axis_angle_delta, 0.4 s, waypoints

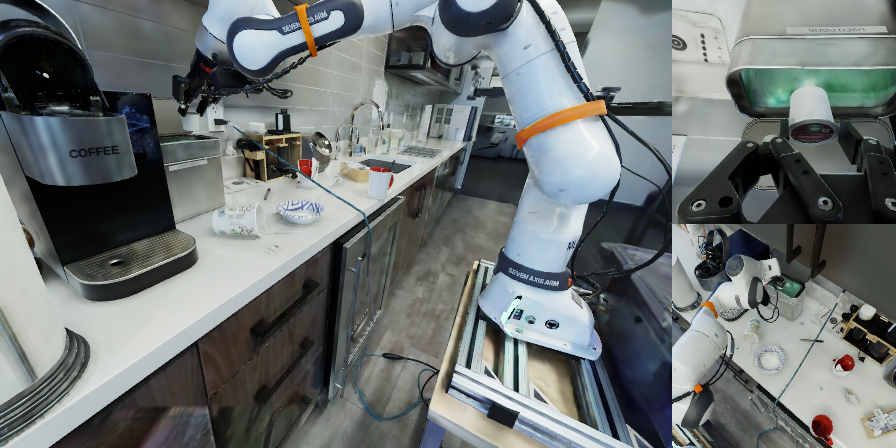R 832 202 288, 64 4 -77, -8 100 -2, 49. Camera 103 649 334, 46 -79 -41, -84 -53 7

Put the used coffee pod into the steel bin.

position: 1.0 0.4 0.3; rotation: 0.87 0.00 0.48 1.3; gripper: 0.9
